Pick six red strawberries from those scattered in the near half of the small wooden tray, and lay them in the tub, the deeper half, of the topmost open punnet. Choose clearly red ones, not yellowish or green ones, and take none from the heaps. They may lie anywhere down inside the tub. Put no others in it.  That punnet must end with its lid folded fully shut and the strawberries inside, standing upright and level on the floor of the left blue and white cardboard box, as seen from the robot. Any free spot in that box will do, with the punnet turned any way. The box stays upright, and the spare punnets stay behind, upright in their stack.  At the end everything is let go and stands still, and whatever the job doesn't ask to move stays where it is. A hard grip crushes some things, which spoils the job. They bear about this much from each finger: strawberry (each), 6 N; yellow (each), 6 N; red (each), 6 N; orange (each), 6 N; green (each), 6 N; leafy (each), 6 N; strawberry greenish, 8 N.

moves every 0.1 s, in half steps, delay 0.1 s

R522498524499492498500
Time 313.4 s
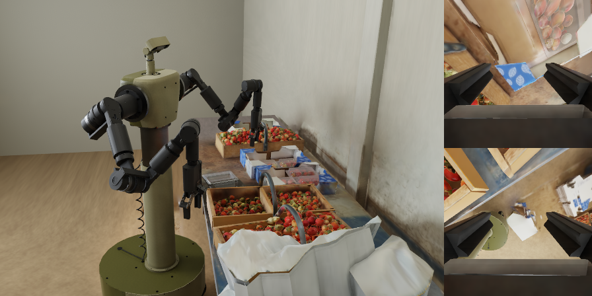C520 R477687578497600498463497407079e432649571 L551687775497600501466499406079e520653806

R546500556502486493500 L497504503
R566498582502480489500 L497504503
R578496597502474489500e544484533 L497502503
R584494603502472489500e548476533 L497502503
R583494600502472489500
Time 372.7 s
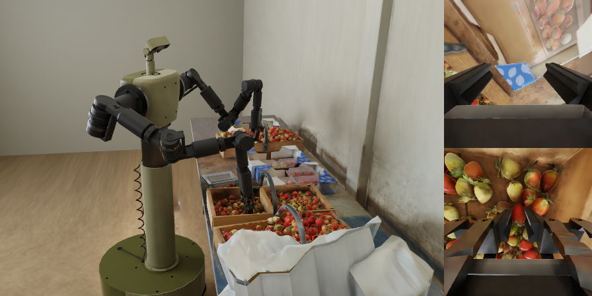C520 R534710617513599497523494403021e458628590 L551687775496600501466499406079e520653806

R502502499
R498492501
R498480501
R498474501
R497472503
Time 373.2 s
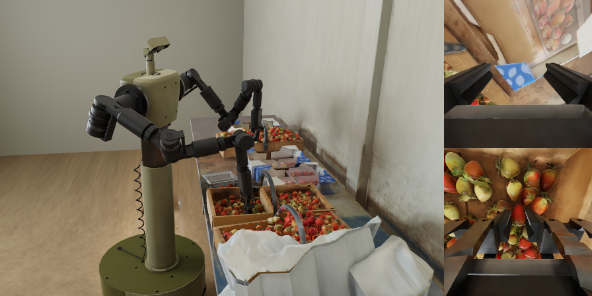C520 R533708617513599497523494403021e458627590 L551687775496600501466499406079e520653806

R498484501
R500494500
hold
hold
hold
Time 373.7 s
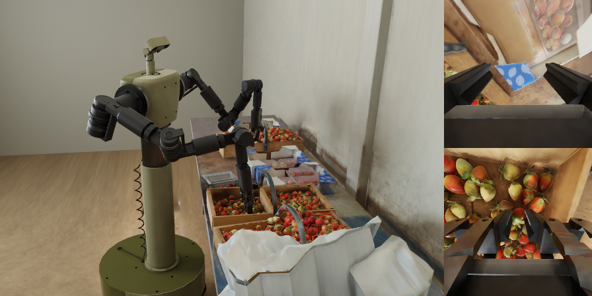C520 R533705617513599497523494403021e459626590 L551687775496600501466499406079e520653806

R500500500500500500514
R500500500500500500514
R500500500500500500510
hold
hold
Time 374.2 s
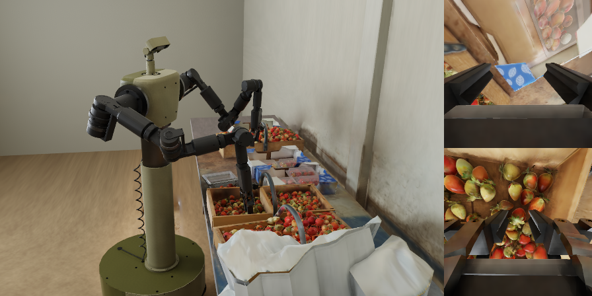C520 R533705617513599497523494403034e458627589 L551687775496600501466499406079e520653806

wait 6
R497502499500518494492
R493502498499538485492
R490506497497538486494
R492508496498534488500
R499516496499518492500
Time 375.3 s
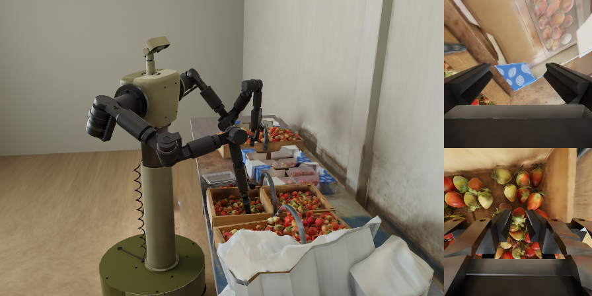C520 R533705617522597492494493400024e456630586 L551687775496600501466499406079e520653806

R503522497
R506524498
R506524498
R502514499500500500496
hold
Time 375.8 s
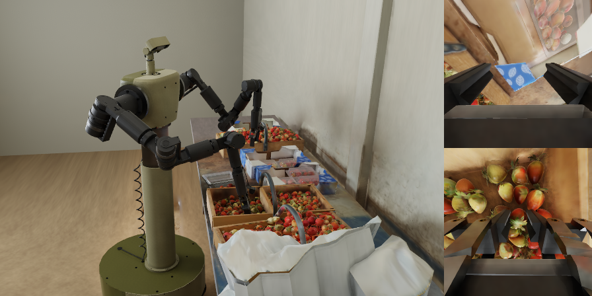C520 R533710616523597491492493401024e454633586 L551687775496600501466499406079e520653806

hold
hold
hold
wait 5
R496480501
R492462503
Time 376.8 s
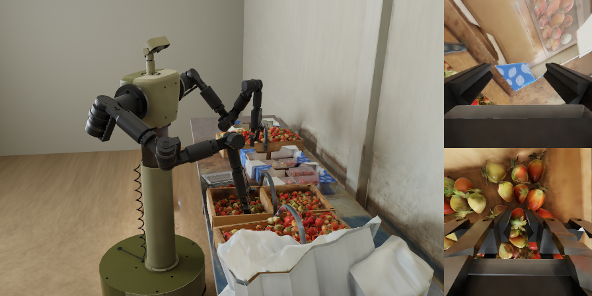C520 R533710616523597491493492401020e454633586 L551687775496600501466499406079e520653806

R485434505
R479412508
R483414506
R485426505
R492460503
